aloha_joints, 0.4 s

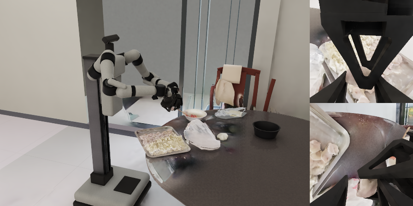R joints -44 46 -44 -101 -28 -48 -60, 435 -47 171, 1 50 -86, 15 85 50, 39. L joints -16 39 -29 -112 23 14 -57, 443 -35 165, 0 -95 -32, -100 -1 2, 36. Camera 906 -1659 820, -32 88 -34, 94 34 0
[-0.280, 0.679, -0.508, -1.949, 0.408, 0.243, -1.003, 0.39, -0.764, 0.807, -0.763, -1.757, -0.482, -0.832, -1.039, 0.43]

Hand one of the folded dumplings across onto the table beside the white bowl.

[-0.274, 0.680, -0.504, -1.959, 0.403, 0.243, -0.994, 0.37, -0.910, 0.827, -1.058, -1.779, -0.851, -0.859, -0.804, 0.44]
